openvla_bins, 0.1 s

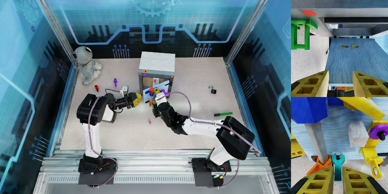R 61 33 969, -34 -48 81, 92 -36 18, 8. L -33 7 1008, 95 -27 15, -1 -51 -86, 30. Camera 984, -1 -51 -86

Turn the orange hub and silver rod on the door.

129 128 128 128 128 128 0 128 128 128 128 128 128 82
